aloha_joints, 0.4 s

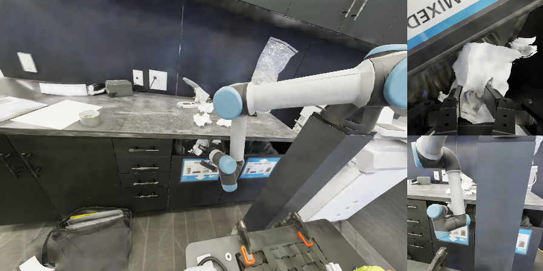R joints -132 26 79 -257 -125 229, 345 373 -119, 91 15 -39, 7 87 49, 26. Camera -331 623 431, 80 -27 -53, -21 -96 18
[-2.307, 0.448, 1.384, -4.479, -2.179, 4.004, 0.30]

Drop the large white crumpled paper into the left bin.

[-2.334, 0.480, 1.275, -4.450, -2.214, 3.887, 0.00]
